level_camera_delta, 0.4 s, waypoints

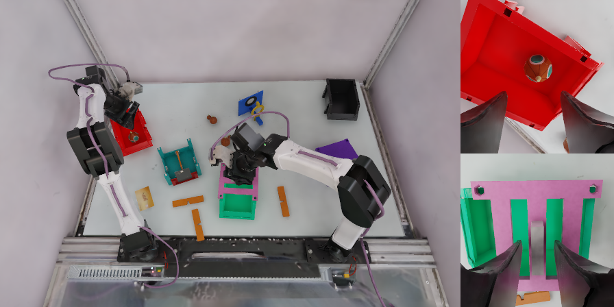R 3 853 397, -53 84 4, 7 -1 100, 34. L -421 856 636, 21 93 31, 82 0 -57, 56. Camera 968, -2 87 50, 100 3 0

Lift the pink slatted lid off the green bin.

R500500500500500499466 L500501500500499500501
